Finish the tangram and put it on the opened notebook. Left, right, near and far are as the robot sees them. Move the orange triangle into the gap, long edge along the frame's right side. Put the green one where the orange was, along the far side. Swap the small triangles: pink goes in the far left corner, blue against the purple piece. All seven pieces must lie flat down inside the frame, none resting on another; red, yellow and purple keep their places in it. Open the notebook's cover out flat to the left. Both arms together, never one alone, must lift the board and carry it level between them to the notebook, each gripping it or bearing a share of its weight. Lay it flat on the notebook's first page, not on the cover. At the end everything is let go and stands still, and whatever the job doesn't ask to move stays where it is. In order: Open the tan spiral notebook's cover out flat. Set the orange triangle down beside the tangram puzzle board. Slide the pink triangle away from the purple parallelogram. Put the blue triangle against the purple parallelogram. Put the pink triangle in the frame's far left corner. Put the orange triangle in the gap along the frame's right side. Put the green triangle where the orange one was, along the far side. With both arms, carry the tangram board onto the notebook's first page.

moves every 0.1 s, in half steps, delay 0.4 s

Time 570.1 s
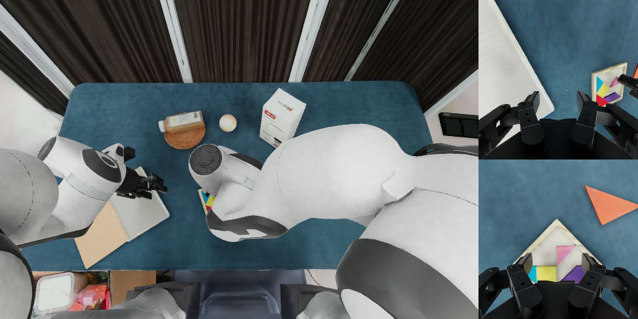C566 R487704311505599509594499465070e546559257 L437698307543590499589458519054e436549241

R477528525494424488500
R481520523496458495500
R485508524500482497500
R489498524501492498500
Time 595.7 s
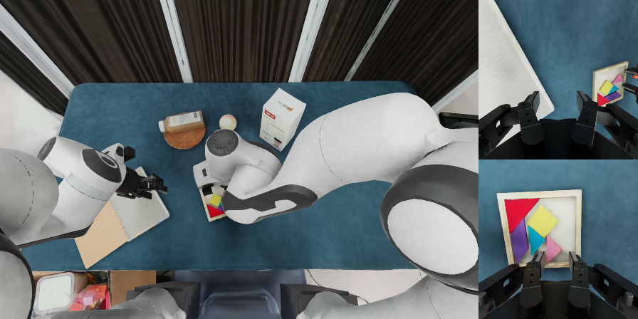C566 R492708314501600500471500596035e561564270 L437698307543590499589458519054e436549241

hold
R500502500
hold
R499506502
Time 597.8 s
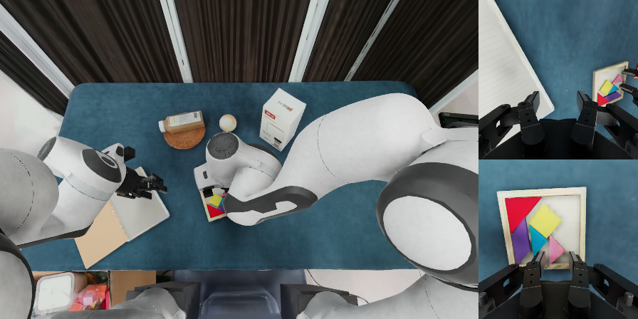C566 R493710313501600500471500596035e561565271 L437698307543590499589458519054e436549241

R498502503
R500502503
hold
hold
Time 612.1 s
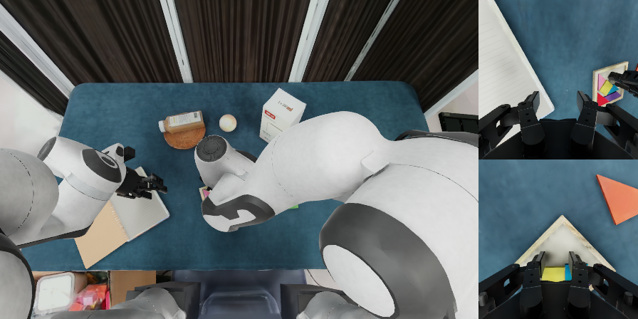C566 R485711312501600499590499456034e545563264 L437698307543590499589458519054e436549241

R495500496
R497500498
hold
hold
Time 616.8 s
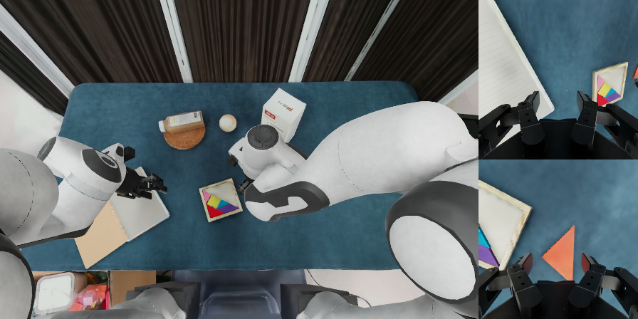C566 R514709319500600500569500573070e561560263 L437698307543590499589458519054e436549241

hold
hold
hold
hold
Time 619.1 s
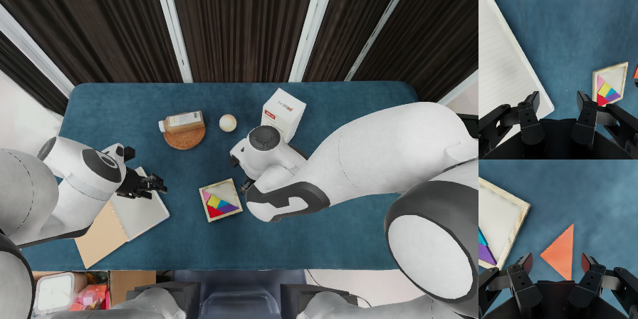C566 R515710319500600500568500573070e561560263 L437698307543590499589458519054e436549241

R498518496
R498518496
R498518496
R498518496
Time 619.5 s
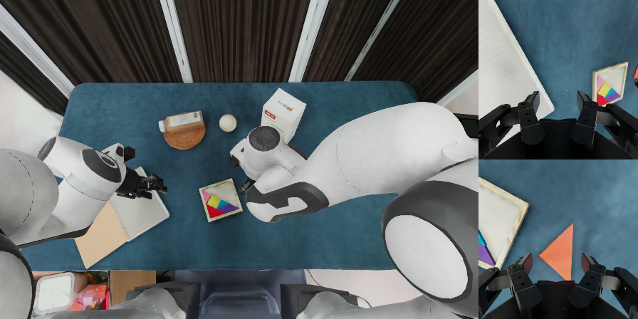C566 R515710319501600501568499573070e561560263 L437698307543590499589458519054e436549241

R495516496
R494514498
R496510499
R498504503
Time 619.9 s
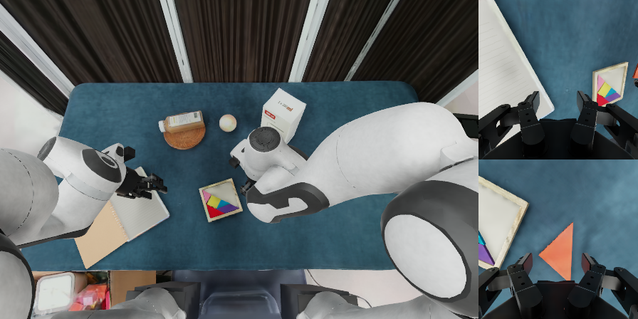C566 R515711319501600501568499573070e561560263 L437698307543590499589458519054e436549241

R500500507
R500496510
R501496508
R501498506
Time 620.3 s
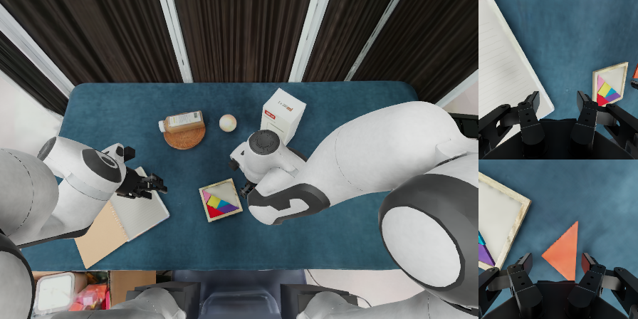C566 R514713317500600500568500573070e561561265 L437698307543590499589458519054e436549241

hold
hold
R504502498
hold
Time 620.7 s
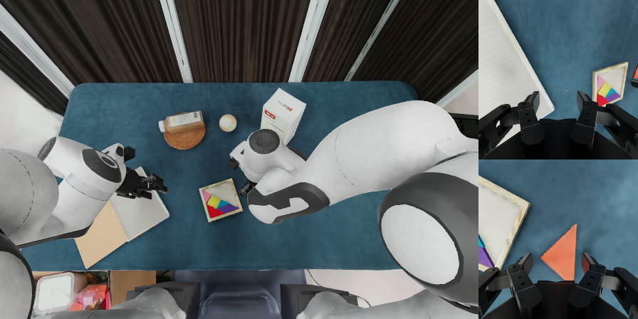C566 R514712318500600500568500573070e561561265 L437698307543590499589458519054e436549241

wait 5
R498498499500500500467
R498498499500500500467
R498498499500500500469
R498498499500500500484
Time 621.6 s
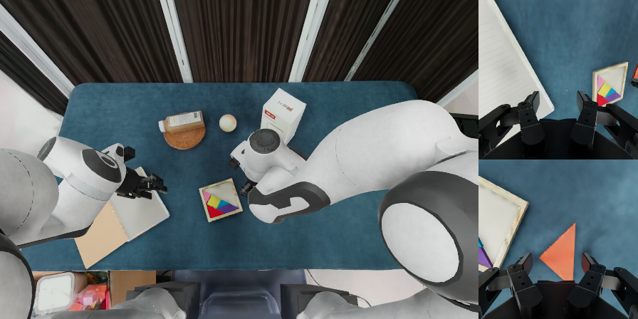C566 R515713318500600500568500573070e561561265 L437698307543590499589458519054e436549241

R500500500
hold
hold
R500500500500500500514
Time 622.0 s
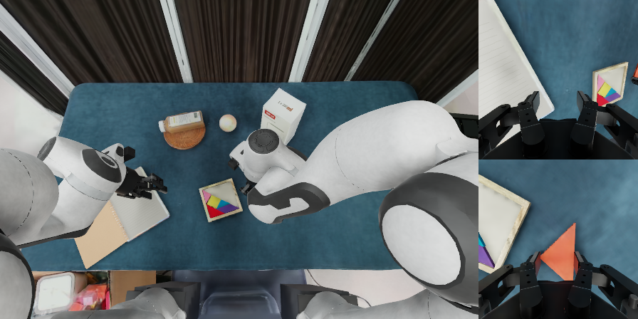C566 R514712318500600500568500573046e561561265 L437698307543590499589458519054e436549241

R500472500500500500490
R500444500500500500490
R486430492499512502482
R478422486498522503490
R466440475498528503490
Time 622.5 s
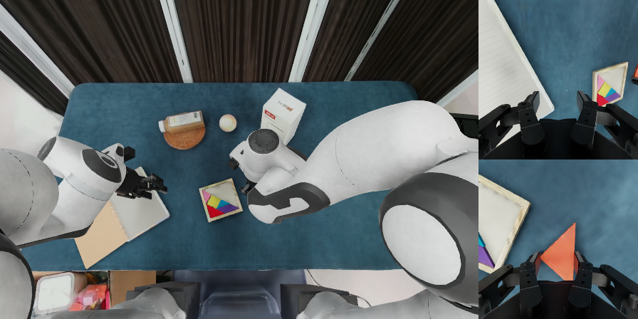C566 R514712318500600500568500573051e561561265 L437698307543590499589458519054e436549241

R459458465496532505490
R454476458495536506490
R450488453494540508490
R447492453494542508490
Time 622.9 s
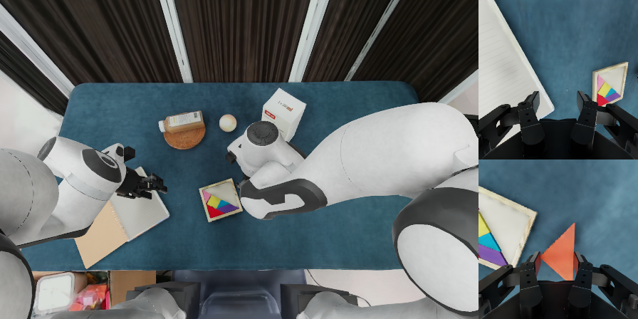C566 R510706318497600498574503567046e562558261 L437698307543590499589458519054e436549241

R448494456496540509490
R459496467498530509490
R470508473500524507490
R481518478500518507490
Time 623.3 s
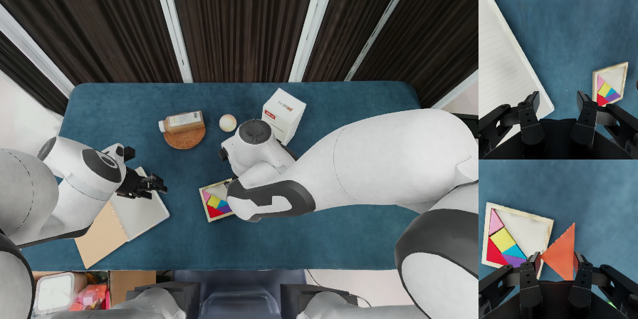C566 R502702314493600496584508553046e560557258 L437698307543590499589458519054e436549241

R483526482500516507490
R485530484498514506490
R487530488498512506490
R487526488498512506490
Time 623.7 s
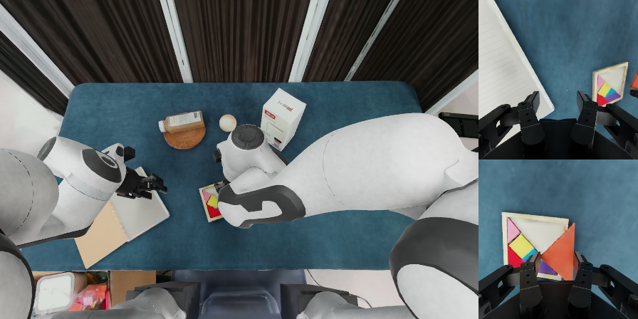C566 R496702311490599495591511540046e558557258 L437698307543590499589458519054e436549241

R489520492501508506490
R491518496502506504490
R494518498
R497516498
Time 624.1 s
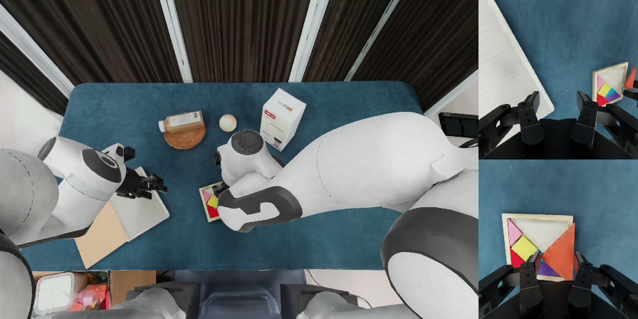C566 R494705309488599494593514534046e557558260 L437698307543590499589458519054e436549241

R497514498
R497510500
R497506500
R497504500
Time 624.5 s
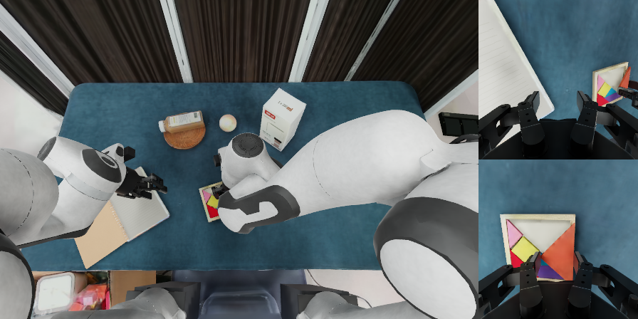C566 R493708308486599494594515532046e557560262 L437698307543590499589458519054e436549241

R497504500
R497504500
R498504499
R500504497
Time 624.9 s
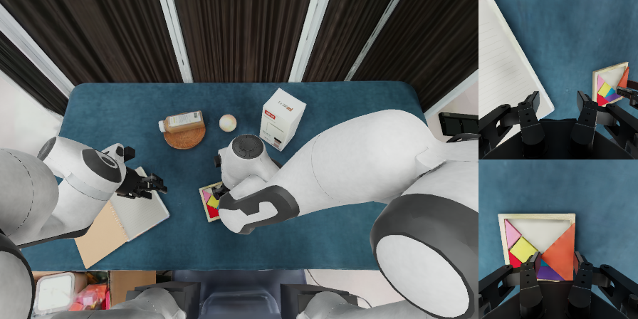C566 R493709308486599494594515532046e556560263 L437698307543590499589458519054e436549241

R501502496
R501502496
R501502496
R501502496
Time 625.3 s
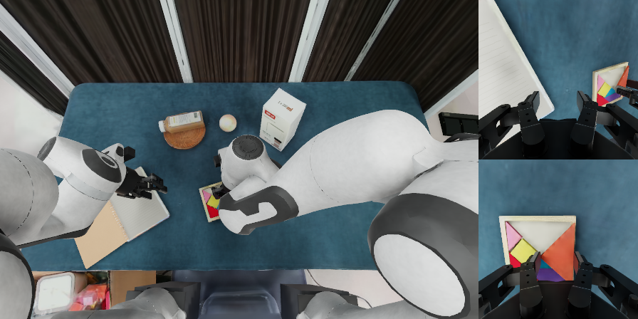C566 R493709308486599495594515531046e556560263 L437698307543590499589458519054e436549241

R504504495
R504504495
R504504495
R504504495
R504504495
R504504495
R504504495
R504504495
R504504495
R504504495
R504504495
R504504495
R504504495
R504504495
R504504495
R504504495
R504504495
R504504495
R504504495
R504500495
R504496495
R504498495
R504498495
R504498495
R504498495
R504498495
R504498495
R504498495
R504498495
R504498495
R504498495
R504490495
R504482495
R504484495
R504484495
R505488496
R507492498
R507494498
R507496498
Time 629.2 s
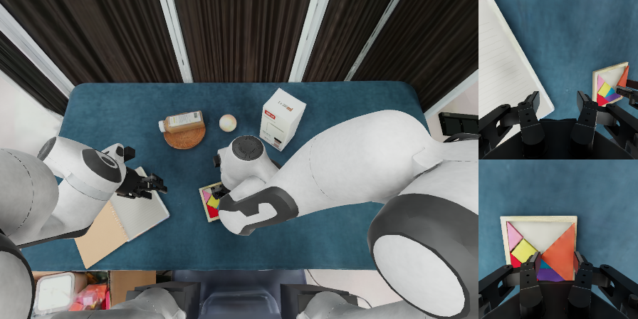C566 R492709308485599495594515532046e556560263 L437698307543590499589458519054e436549241

R507496498
R507498498
R507498498
R507498498
R506498499
R504496498
R504496498
R504496498
R504496498
R504496498
R504496498
R504496498
R504496498
R504496498
R504496498
R502496497
R501498498
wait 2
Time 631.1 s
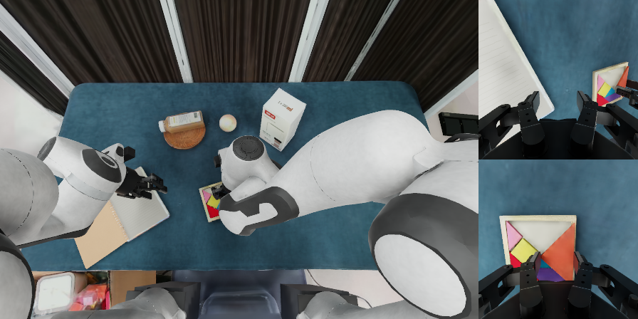C566 R493709308485599495594515531046e556560263 L437698307543590499589458519054e436549241

R498498503
R498498503
R498496503
R498494506
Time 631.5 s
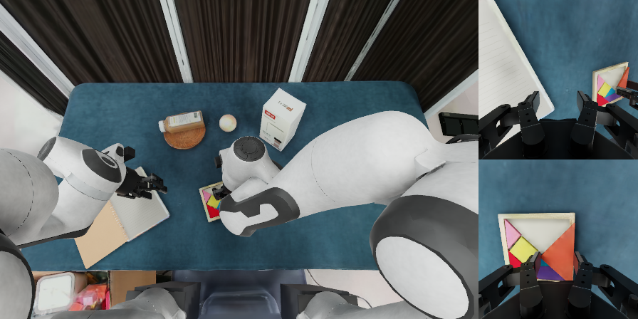C566 R494709308486599495594515531046e556560263 L437698307543590499589458519054e436549241

R498496503
hold
R500502503
R502504501
hold
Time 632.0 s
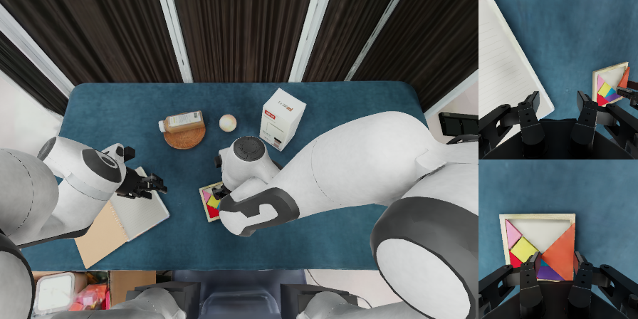C566 R493708308485599495594515531046e556560262 L437698307543590499589458519054e436549241

hold
hold
hold
hold
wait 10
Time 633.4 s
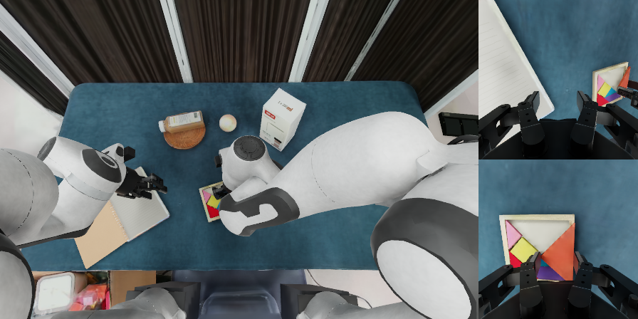C566 R494708308486599495594515531046e556560262 L437698307543590499589458519054e436549241

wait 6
R496500502
hold
hold
hold
hold
hold
R500500500500500500514
R500500500500500500511
R500500500500500500511
hold
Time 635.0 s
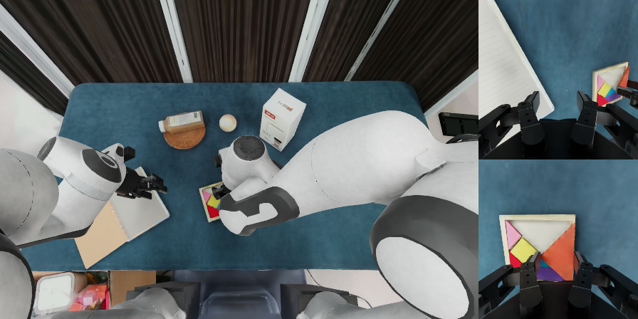C566 R493708308486599495594515532046e556560263 L437698307543590499589458519054e436549241

hold
hold
hold
hold
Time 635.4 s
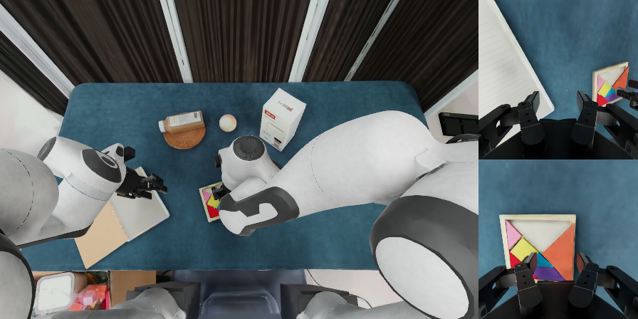C566 R493708308486599495594515532057e556560263 L437698307543590499589458519054e436549241

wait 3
R500500500500500500471
R500500500500500500471
R500500500500500500474
R500500500500500500488
hold
hold
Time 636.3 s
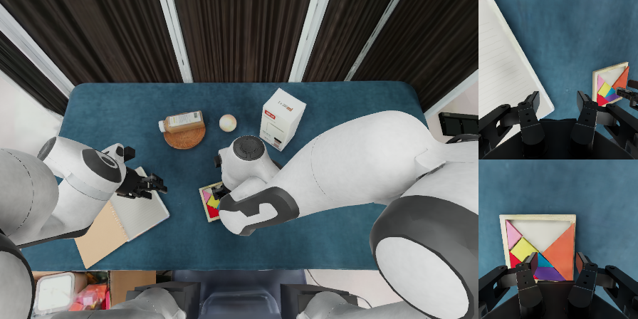C566 R493708308486599495594515532048e556560263 L437698307543590499589458519054e436549241

hold
hold
hold
hold
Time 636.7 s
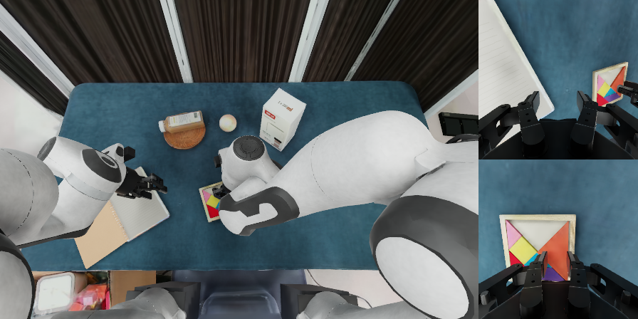C566 R493708308486599495594515532029e556560263 L437698307543590499589458519054e436549241

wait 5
R500482500
R500466500
R521456498498516499540
R546448495500532497540
R580454492500542493538
R606464484501546488526
R598474478502538487514
R600480472502542487500
R601482471502544487500
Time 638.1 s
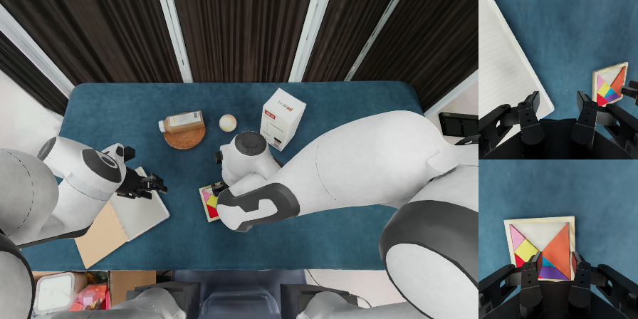C566 R494705309484598494596517524048e558558261 L437698307543590499589458519054e436549241

R588484476503540490500
R596484479504542488500
R603486482504546488500
R592486484504540491500
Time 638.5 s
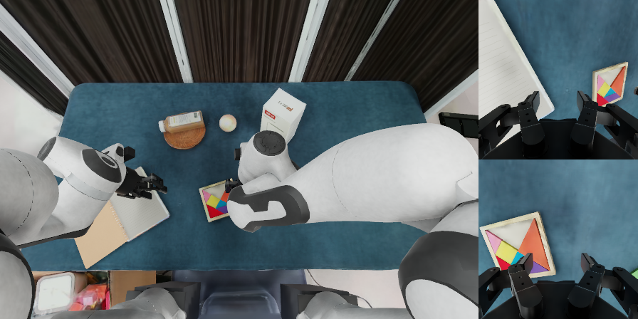C566 R506703309487599496599514506068e559555254 L437698307543590499589458519054e436549241

R599486484506542489500
R605486483506544489500
R591486485506540489500
R595486483506542489500
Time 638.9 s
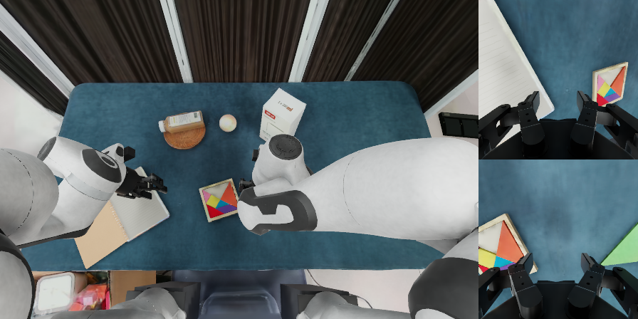C566 R517703307490599496599509488068e559552248 L437698307543590499589458519054e436549241

R592486484506542489500
R589486484506540489500
R576500484506534492500
R561510485506528492500
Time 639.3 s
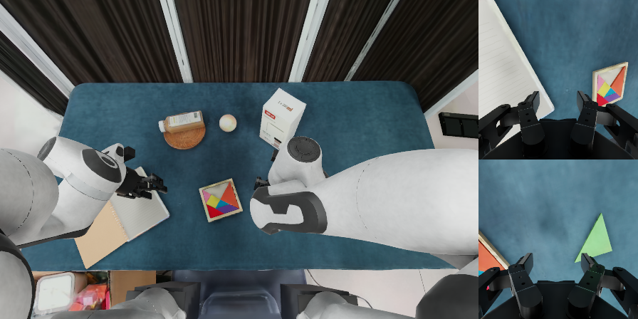C566 R529703306493600497595506471068e560551244 L437698307543590499589458519054e436549241

R547516487506522492500
R537520487505518494500
R526522489502516497500
R519524492503514500500
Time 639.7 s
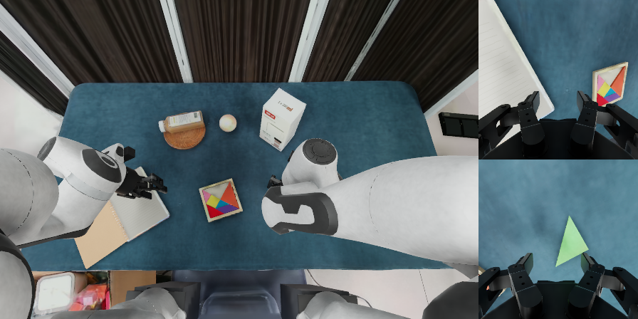C566 R538703305496600498590503456068e560550242 L437698307543590499589458519054e436549241

R516524492502514501500
R513524492502514501500
R510522493502512501500
R505516494502510501500
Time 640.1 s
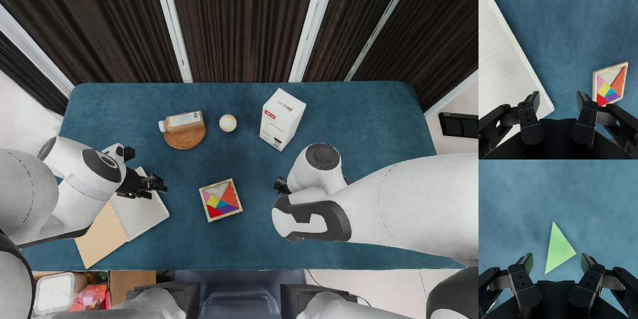C566 R543705305500600499587499450068e562550243 L437698307543590499589458519054e436549241

R499510494503508502500
R495504496503506502500
R494500498503506502500
R496500499502506501500
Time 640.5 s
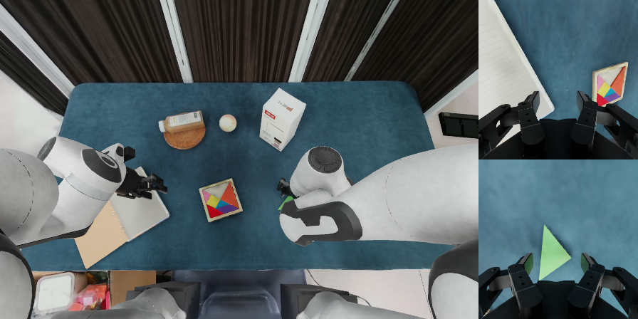C566 R546708304501600499585499447068e565552247 L437698307543590499589458519054e436549241

R497500498502506501500
R497500498
hold
R498500496
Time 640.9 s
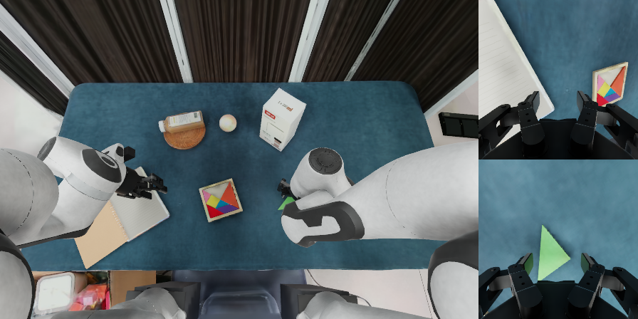C566 R546709304501600499584499446068e565552248 L437698307543590499589458519054e436549241

R501500496
R501500496
hold
hold
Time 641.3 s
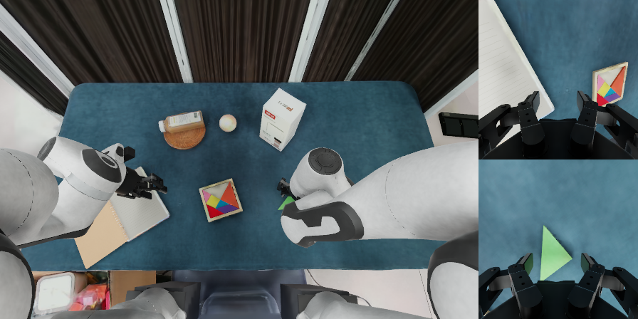C566 R546709304500600500583500444068e565552248 L437698307543590499589458519054e436549241

hold
hold
hold
R498500499502510501500
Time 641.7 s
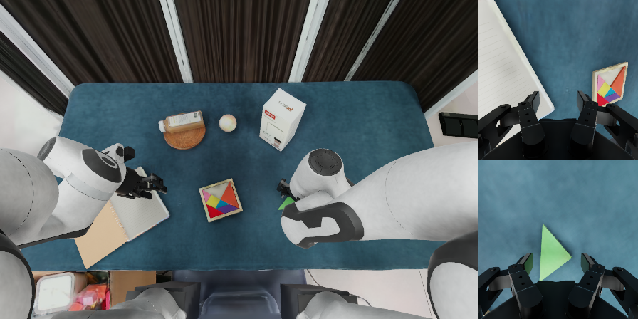C566 R546709304500600499583500444068e565552248 L437698307543590499589458519054e436549241

R495502496502518501500
R494508498500516500500
R494512501500510500500
R498512503
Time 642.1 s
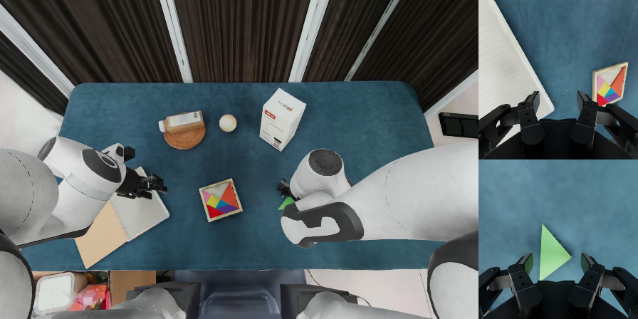C566 R546709304500600499582500443068e565552248 L437698307543590499589458519054e436549241

R498514503
R500514503
R500514503
R500512503
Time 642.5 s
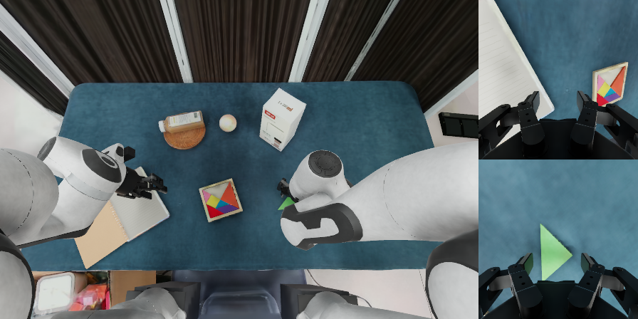C566 R545710303499600500578500437068e565552249 L437698307543590499589458519054e436549241

R499510502
R499508502
R498506503
R499504504
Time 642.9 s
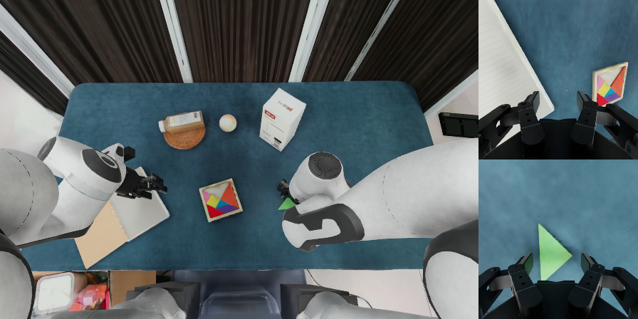C566 R545711303499600500577501437068e565553250 L437698307543590499589458519054e436549241

R499504504
R499504504
R499504504
R499504504
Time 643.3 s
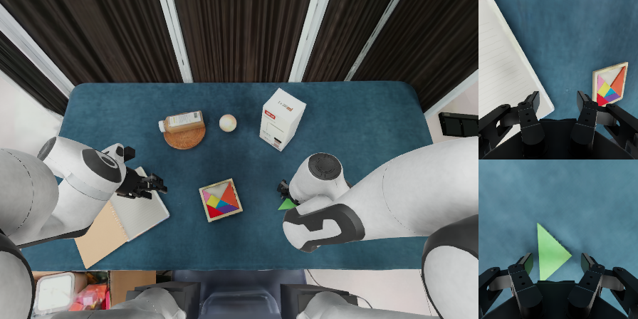C566 R545712302499600500577501437068e565553251 L437698307543590499589458519054e436549241

R498502506
R498502506
R499500504
hold
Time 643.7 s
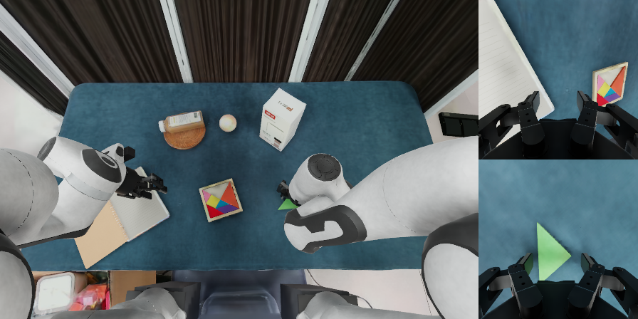C566 R545712302500600500578500437068e565553251 L437698307543590499589458519054e436549241

hold
hold
hold
R501498498498500499489
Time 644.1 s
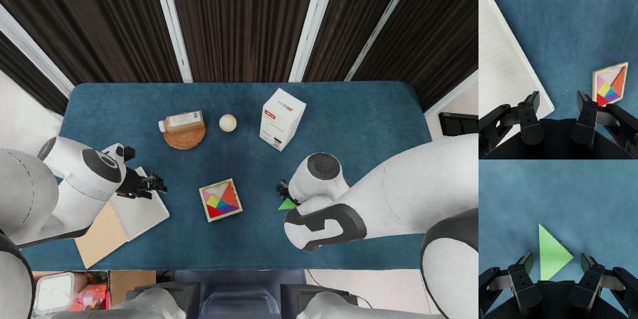C566 R545712303499600500578501437068e566554252 L437698307543590499589458519054e436549241

R501496498498500499489
R501496498498500499490
hold
hold
hold
